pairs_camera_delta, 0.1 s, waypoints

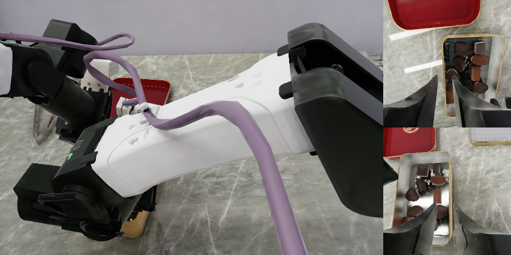R -84 84 541, 15 -26 95, 98 19 -10, 27. L -178 28 600, 15 30 94, 98 11 -19, 27. Camera 516, -2 -73 -68

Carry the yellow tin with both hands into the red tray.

R: position x=+3 y=+10 z=+1 rotation rx=-0.1 ry=+0.1 rz=-0.1 grip=-1 | L: position x=-1 y=+7 z=+6 rotation rx=-2.5 ry=-0.7 rz=+0.4 grip=-1
